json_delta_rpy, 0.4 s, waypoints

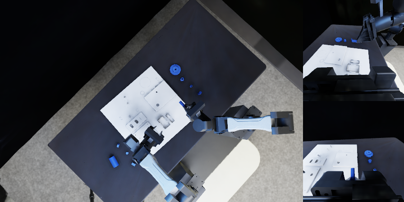R 319 -79 104, 87 -8 -48, -10 -99 -3, 12. L 348 107 101, 2 -87 -50, -100 -3 2, 36. Camera 402 99 1428, 5 -6 -100, -75 -66 0

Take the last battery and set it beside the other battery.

{"right": {"position": {"x": 10.5, "y": 48.9, "z": -10.0}, "rotation": {"roll": -1.5, "pitch": 1.9, "yaw": 34.2}, "grip": 0.00}, "left": {"position": {"x": -0.2, "y": -0.1, "z": 0.6}, "rotation": {"roll": 0.3, "pitch": -0.1, "yaw": 0.7}}}
